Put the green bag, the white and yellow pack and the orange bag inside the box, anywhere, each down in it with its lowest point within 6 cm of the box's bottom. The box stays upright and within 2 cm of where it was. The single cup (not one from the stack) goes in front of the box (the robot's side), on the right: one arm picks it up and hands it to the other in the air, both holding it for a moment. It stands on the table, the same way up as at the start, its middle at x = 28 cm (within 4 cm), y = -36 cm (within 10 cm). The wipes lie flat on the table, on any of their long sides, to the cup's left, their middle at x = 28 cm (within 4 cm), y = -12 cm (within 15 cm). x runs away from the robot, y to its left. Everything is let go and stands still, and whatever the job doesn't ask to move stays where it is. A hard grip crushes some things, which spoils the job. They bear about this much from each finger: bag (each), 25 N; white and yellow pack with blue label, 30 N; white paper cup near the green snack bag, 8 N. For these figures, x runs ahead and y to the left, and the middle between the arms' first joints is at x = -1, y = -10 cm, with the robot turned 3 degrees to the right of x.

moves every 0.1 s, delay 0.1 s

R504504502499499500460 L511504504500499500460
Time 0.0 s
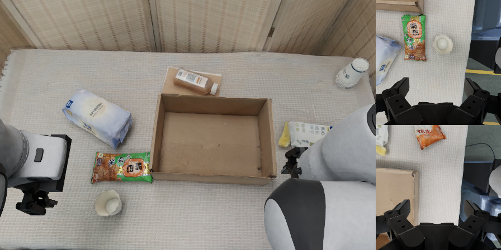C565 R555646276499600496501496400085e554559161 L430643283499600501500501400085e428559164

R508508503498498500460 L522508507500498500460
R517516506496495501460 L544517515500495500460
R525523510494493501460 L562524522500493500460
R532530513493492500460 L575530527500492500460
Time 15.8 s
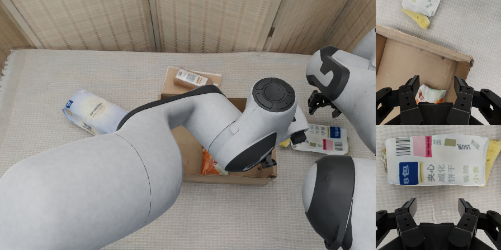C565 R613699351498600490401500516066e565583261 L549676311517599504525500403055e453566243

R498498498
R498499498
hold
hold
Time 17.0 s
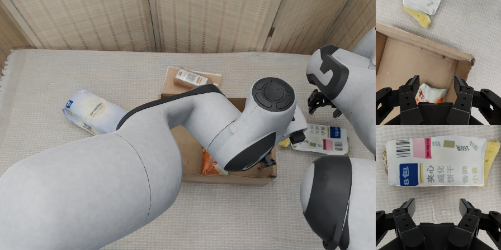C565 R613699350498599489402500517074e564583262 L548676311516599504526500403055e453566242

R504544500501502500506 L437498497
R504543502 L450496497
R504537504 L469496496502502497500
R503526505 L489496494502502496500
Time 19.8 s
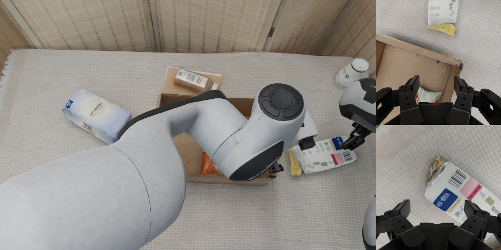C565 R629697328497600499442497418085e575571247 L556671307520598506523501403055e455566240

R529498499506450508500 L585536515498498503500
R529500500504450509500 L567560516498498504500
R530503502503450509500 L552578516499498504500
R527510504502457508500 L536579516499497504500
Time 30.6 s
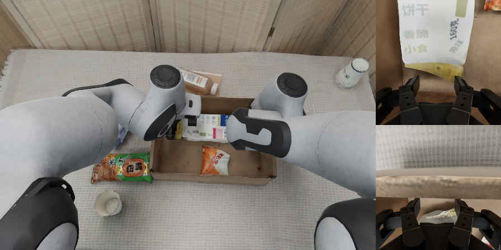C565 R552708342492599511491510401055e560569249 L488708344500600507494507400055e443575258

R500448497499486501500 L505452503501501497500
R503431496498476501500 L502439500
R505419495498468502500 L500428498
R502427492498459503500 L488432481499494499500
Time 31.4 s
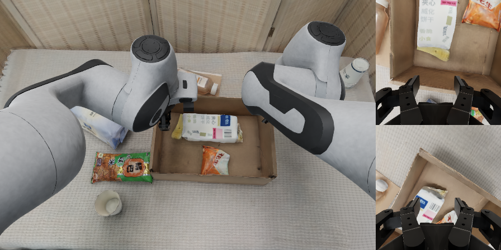C565 R553674340489599502554507416055e560559233 L483678336500600507506507400055e439560237

R484498482499433512500 L450497424498472500500
R484500483500432514500 L451496427499471499500
R484500484501432516500 L452494429501470499500
R483501486503432519500 L452496432502470499500
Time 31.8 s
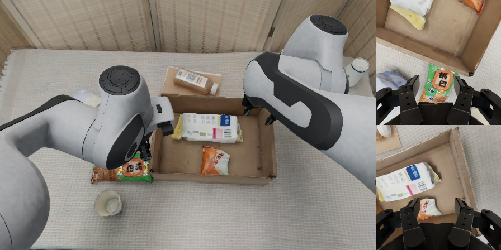C565 R550672333484598489596514478055e561559232 L466679311497600499536500407055e436553216

R482503486503432521500 L453499433502471499500
R482503487504431523500 L454507435503471498500
R482503487505431525500 L455515438503472498500
R482503487506431528500 L457521442504473498500
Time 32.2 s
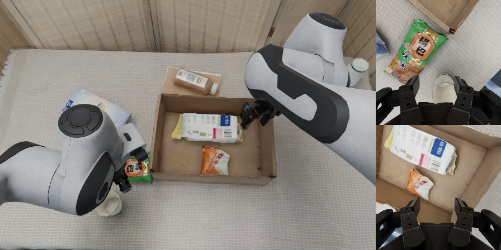C565 R547672328479595478584529546055e562559233 L451682289497600495561498421055e434551199

R482502487507431530500 L459524445504473498500
R482502487508432531500 L466520456504477498500
R482502488508433533500 L472515467505481498500
R483501490507443530500 L484506486506487499500
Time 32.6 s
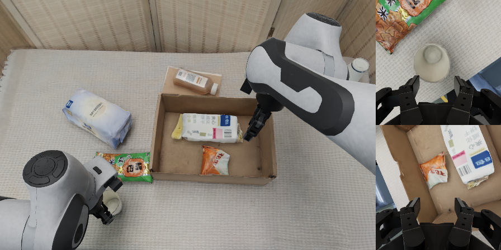C565 R543672323474591467523539589055e565561236 L439691270498600492578496438055e434552187

R484501492506452528500 L493499500506492499500
R487501495505465522500 L498497506505496499500
R489502497503474518500 L500498507504497499500
R492501499502485513500 L500499507503498499500
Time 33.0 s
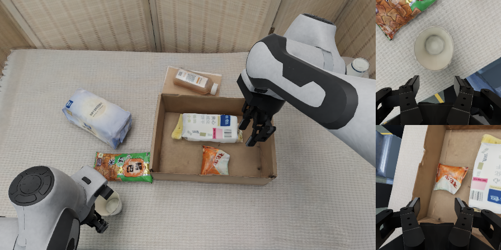C565 R541672320471587461477533591055e567562238 L437690269499600494581498441055e434552183

R493501500500492509500 L500500506503498499500
R494501500500496506500 L500500505503499499500
R493501500499498505500 L500501503
R493501500499499505500
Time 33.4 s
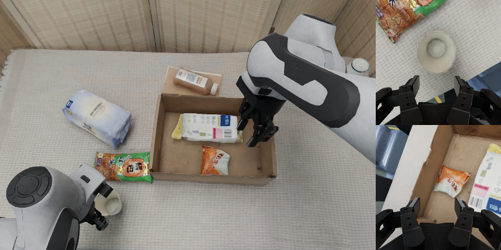C565 R541672320470587460470531590055e568563238 L437690271500600498582499443055e434552182

R493501500499499504500 L499502497
R494501501499500504500 L499503496
R496501501499500503500 L499503496
R497500501 L499503496
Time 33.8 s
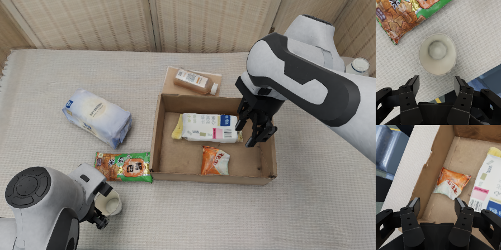C565 R539673320469586459468531590055e568563239 L437690272500600498582499443055e434552182

L499503496
L499503496
L499502496
L499502496
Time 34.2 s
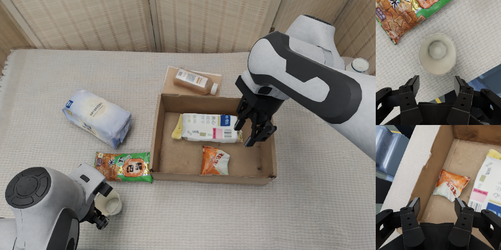C565 R539673320467585459468531589055e569564240 L437690271500600498582499443055e434552182

L499502496
L499502496
L499502496
L499502496
L500502496
L500502496
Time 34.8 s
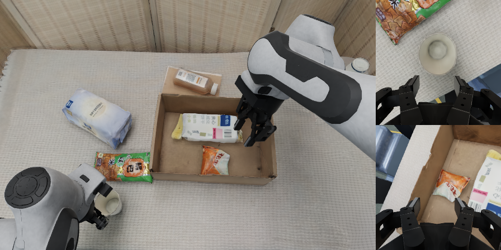C565 R539673320467585459468531589055e569564240 L437690271500600498582499442055e434552183

L500502496
L500502496
L500502496
L500502496
L500502496
L500502496
R497500492500499506530 L499513497499503500530
R493500484501498512530 L499523498499506500530
R491500477501497517526 L498535499500509500527
R491501472501497519517 L499544500499510500518
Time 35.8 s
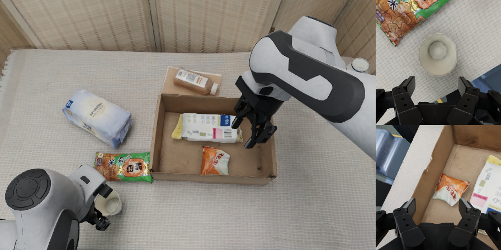C565 R537672319462583458465529589073e570564239 L437691272500600499580500440072e434552185

R491501470501497519508 L503543503498509500508
R490501469501497519500e548505482 L507539506498508500500
R488501469501497520500e564513482 L511529510498506500500
R488504472501498522500 L515518518500504500500
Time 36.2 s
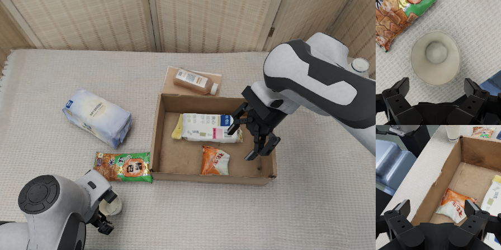C565 R534671310449574456458522588085e576563235 L437701271500600499575499434085e433551199

R489508476501498522500 L517508527501503500500
R487510479501498523500e578540493 L520501537503502500500
R488510487501499517500e562536497 L518496541505501500500
R489509494502499512500 L516491546507500500500
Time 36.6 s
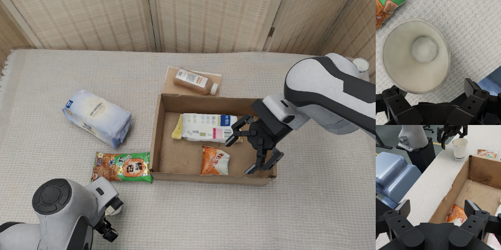C565 R531670301435561454453515587085e592568230 L439708266499600493572496431085e434551207

R491508500502500507500 L514488549508499500500
R493507502502499503500 L513487549508499499500
R495507502 L513487549508499499500
R497507502 L513487549508499499500
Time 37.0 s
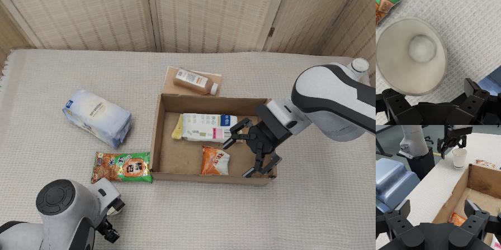C565 R530671301431556454452511587085e599572230 L439708267499600493572496431085e434551209

R498506501 L513487547507499499500
R499505500 L511488541506500499500
R499503499 L508490533505500499500
R500502499 L505492524504500499500
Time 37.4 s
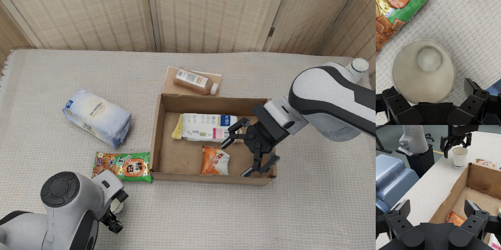C565 R529672301432558455451509586085e600573231 L442707274499600497573499431085e434551211

L502494514
L500496506
L499498500
L499499498
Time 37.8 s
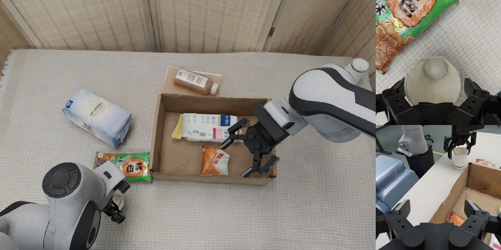C565 R529672301431557455451510587085e601574231 L443705279500600500573500431085e434551213

L499499497
L499499497
L499499497
L499499497
L499499498
L499499499
L499498499
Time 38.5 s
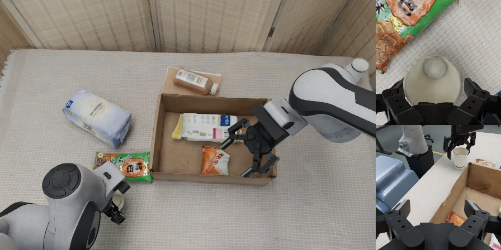C565 R529672301431557455451510587085e601574231 L443705279500600500573500431085e434551213

L499498500
L500498500
hold
hold
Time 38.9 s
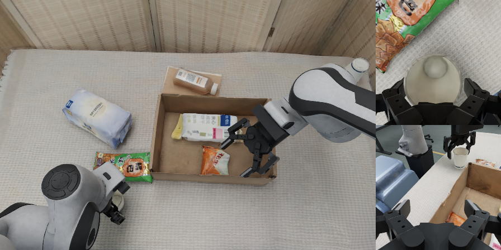C565 R529672301431557455451510587085e601574231 L443705279500600500573500431085e434551212

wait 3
L502500502
L504499505
L505499508
L507498511
L506498510
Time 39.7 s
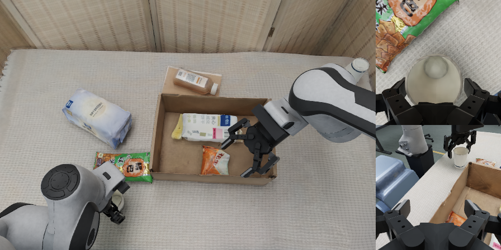C565 R529672301432557455451510587085e601574230 L443704280500600501573501431085e434551212

L506500507
L505501504
L505502503
L505502502
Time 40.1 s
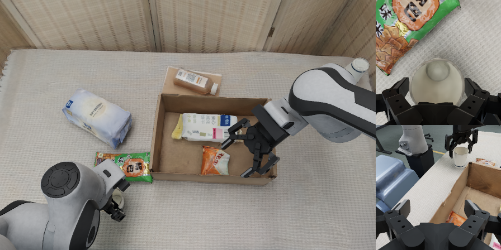C565 R529672301432558455451510587085e601574230 L443704281500600502573501431085e434551212

L505502502
L504502502
L503502501
L502502501
L501502500
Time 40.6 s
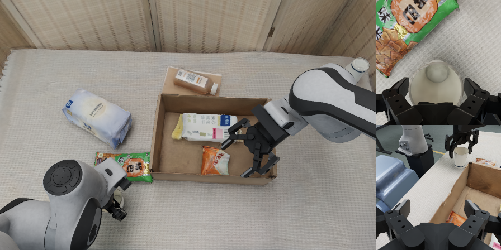C565 R529672301432558455451510587085e601574230 L444704281500600501572500431085e434551212

hold
hold
hold
hold
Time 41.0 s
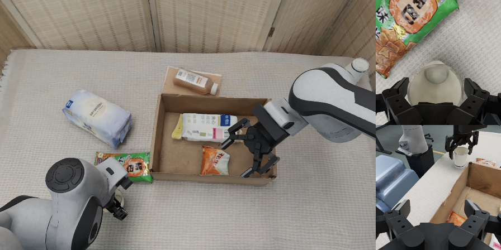C565 R529672301432558455451510587085e601574230 L444705281500600500573500431085e434552214

hold
R496500495500502502500 L500499500500500500478
R492499491500503505500 L500499500500500500478
R489499487500505507500e524513485 L500499500500500500482
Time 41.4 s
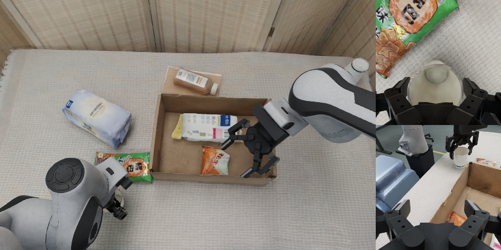C565 R529673300432557455451511587085e601574230 L444705281500600500573500431076e434552214

R485497486500506509500e532519482 L500499500500500500492
R483496486500507511500 L500482500
R482495487500507512500 L500465500
R481495488499507512500e543535481 L506445500501501500500
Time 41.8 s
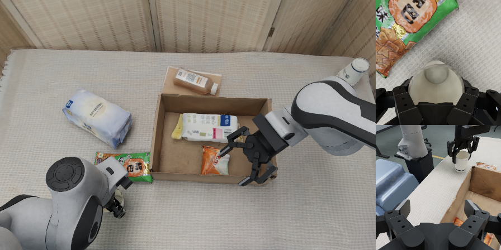C565 R527673295427553457454508589085e607576225 L444703281500600498573499432063e434551209

R480494488499507512500e545540481 L513430500502503500500
R480493489499507512500 L534429499503509499500
R480493489499508513500 L553435496503514499500
R481493489499508512500e543549477 L572451494503518498500
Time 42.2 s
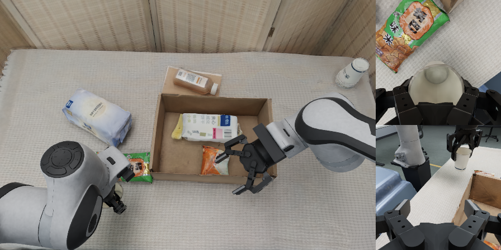C565 R523673291421547460458505590085e613581221 L449687282498600498570500429063e435551195

R482493488499508511500e542551476 L583465493502521498500
R481491488499507511500 L588476494500521498500
R481490489499508512500 L590481495499521498500
R481491490499507511500e535555476 L589483498498520498500
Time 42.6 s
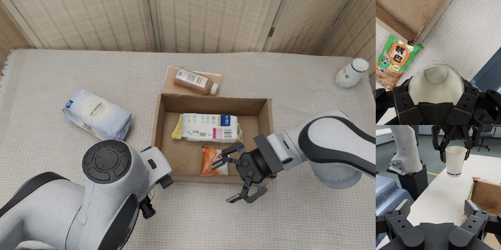C565 R519673286414538465463502593085e622591215 L476673280498600502551503414063e435552186

R481492490499507510500e532556477 L589485500497519498500
R473495490499506509500 L576489501497516498500
R465496489499506509500 L562493502497513498500
R459501489499504506500e519553502 L538499504497508499500
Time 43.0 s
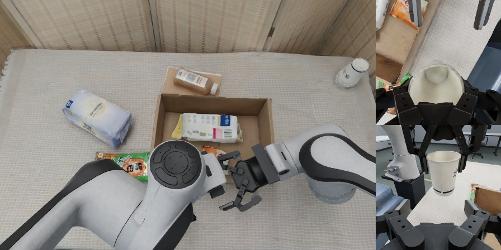C565 R515674282411534468466500594085e628599212 L498668278499600502536503407063e437551190

R456506488499503504500e515551510 L519502504497504499500
R462504492498502504500 L507504504498502500500
R468501496498502504500 L502504503
R480499501498502503500 L501503503
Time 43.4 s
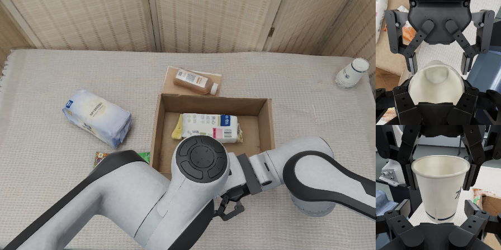C565 R504676278410532469467499595085e631608213 L505668279499600501532501405063e439551195

R489499504499502502500e506525503 L501502502
R495499505e506522500 L501502502
R496499505499502502500 L500501502
R496498505498503502500 L500501502
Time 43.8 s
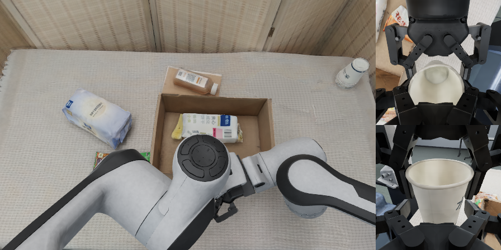C565 R501676277410531469467499594085e631611215 L505668279499600500531500405063e439551196

R497498505498503502500
R498498504499502502500
R499498503
R500498502
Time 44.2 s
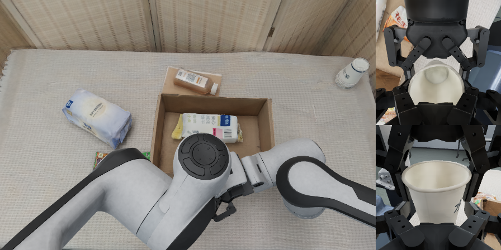C565 R500676278409530470469500595085e632614214 L505669279499600500531500405063e439551197

R501499502
hold
hold
hold
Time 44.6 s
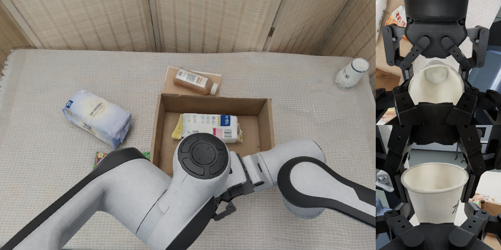C565 R500675278409528471470500595085e633616214 L505668279499600500531500405063e439551197

hold
hold
hold
hold
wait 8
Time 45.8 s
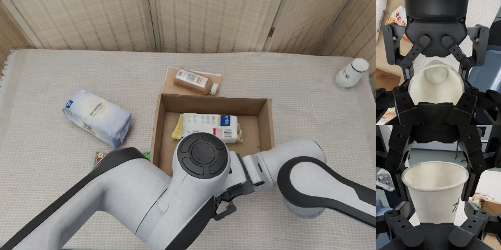C565 R501676279409529471470500595085e633616214 L505668279499600500531500405063e439551197

hold
hold
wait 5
R498500499500500500470
R497500497500500500470
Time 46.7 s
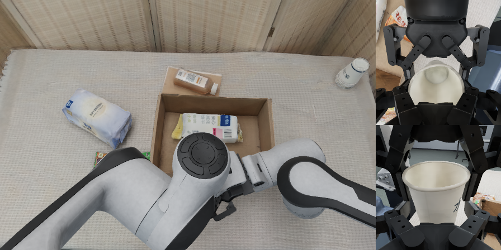C565 R500676278409529470469500595081e632616214 L505668279499600500531500405063e439551197

R497500497500500500474
R498500498500500500484e501506499
R498500498500500500494e502506498
R498500499
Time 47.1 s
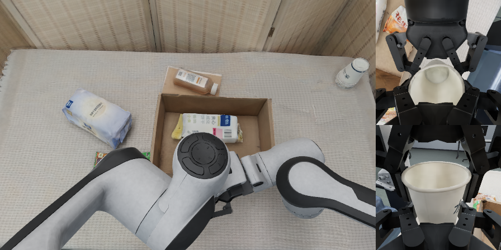C565 R500676278409530470468500595055e632616215 L505668279499600500531500405063e439551197

R498499499
R498499499
R498499499
R498499500
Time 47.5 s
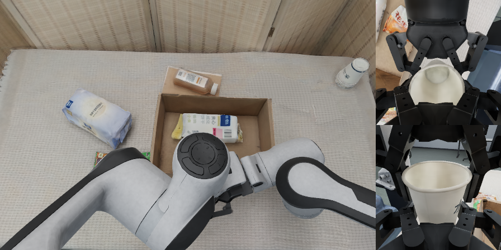C565 R500676278410530470468500595055e632616215 L505669279499600500531500405063e439551197

R499499500
hold
hold
hold
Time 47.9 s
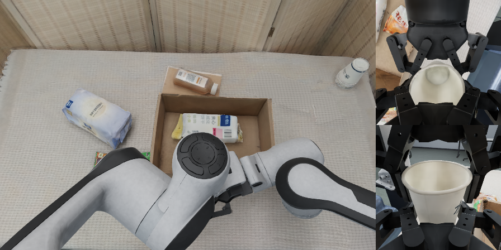C565 R500676278410530470468500595055e633617215 L505668279499600500531500405063e439551197

hold
hold
hold
hold
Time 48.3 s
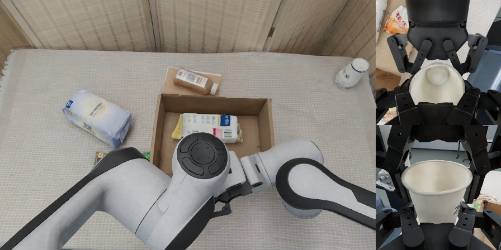C565 R499676277409529470468500595055e633617214 L505668279499600500531500405063e439551197

hold
hold
L500500500500500500522
L500500500500500500522
L500500500500500500519
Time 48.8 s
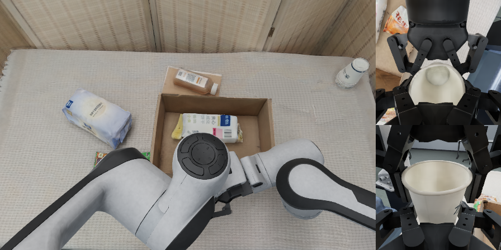C565 R500676277409529470469500595055e633617214 L505668279499600500531500405071e439551197

L500500500500500500509
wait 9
R503502499 L495498498
R507503499500501500500 L490496496
R527512496500503500500 L478490492
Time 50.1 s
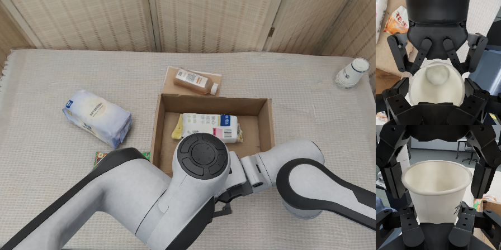C565 R500676278409529470469500595055e633618213 L505668279499600500531501405085e439551196

R547521493500505500500e509508452 L466485488
R566529488500506500500e509511433 L454491495499501500500
R577531484501507501500 L447498502499504500500
R580530483501507503500 L442511514498507500500
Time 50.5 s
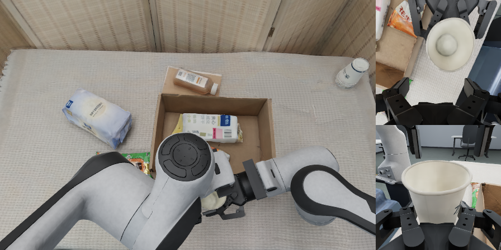C565 R512683277408531475474501597055e634619203 L497666280500600502529502404085e437551191

R579529484501507503500e497518427 L441522524497509500500
R577531485501506502500e494521436 L441530532498510500500
R576533488501506502500 L442535538499512500500
R567533491501505503500 L445540539499512501500
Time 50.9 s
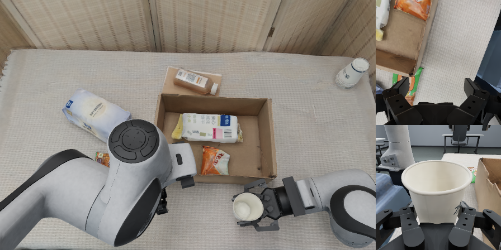C565 R537693272406531484484501599055e634621181 L480670287500600501521501402085e435551192

R559535493501504503500e494535469 L448543540498512501500
R544536495501502503500e497540480 L451549539498512501500
R530535499502500504500 L454552538498512501500
R516526502502500505500 L459557536498511500500
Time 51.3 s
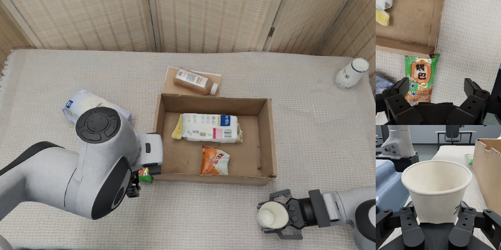C565 R554705268406533490490502600055e631626171 L464680298500600502510502400085e435551204

R507519503502498504500 L464561534497509500500
R504513503501498503500e499530500 L472557528497507500500
R503511502501497502500e499526501 L479553523498506501500
R504507502501497502500 L489537517498504501500
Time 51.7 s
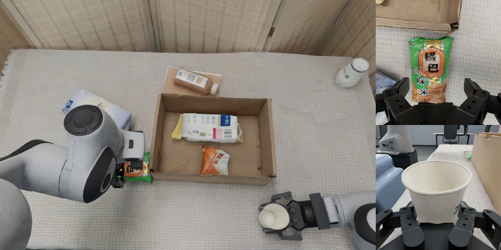C565 R556711268405531492491500600055e631633169 L453695306500600501501501400085e434553221

R504504502500498503500 L495523511498503501500
R505502501 L498512508
R505502500 L498506507
R506502500 L497505505
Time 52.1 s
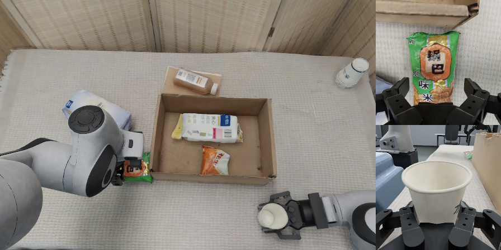C565 R555712269405530491490499600055e631637169 L451701308500600500499500400085e434556229

R506502500 L497505503
R506502500 L497506502
R505502500 L497505501
R504501501 L499504501
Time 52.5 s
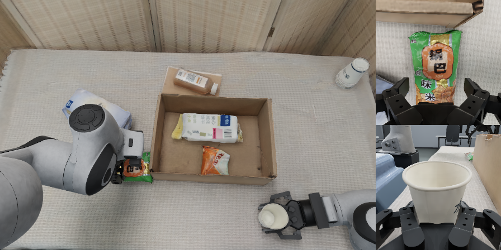C565 R556712269405528490489499599055e631638169 L451701309500600500498500400085e434556230

R504501501
R503501501
R503501501
R503501501 L501498499
